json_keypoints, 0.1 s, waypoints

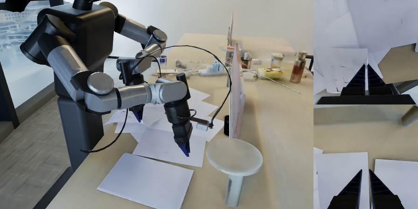R 493 -153 57, 34 1 -94, -1 -100 -1, 23. L 229 31 57, 16 -2 -99, -18 -98 -1, 8. Camera 581 -944 694, -23 85 -47, 96 26 0
{"right": {"points": [451.9, -153.5, 169.5, 493.3, -131.2, 57.0, 492.8, -174.3, 56.5]}, "left": {"points": [209.9, 33.9, 175.5, 226.6, 17.2, 57.0, 231.7, 45.0, 57.2]}}

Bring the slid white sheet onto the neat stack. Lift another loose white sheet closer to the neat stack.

{"right": {"points": [461.8, -152.3, 162.2, 503.3, -130.5, 49.6, 502.5, -174.5, 49.4]}, "left": {"points": [210.4, 34.1, 175.6, 226.9, 21.3, 57.0, 230.6, 41.0, 57.1]}}
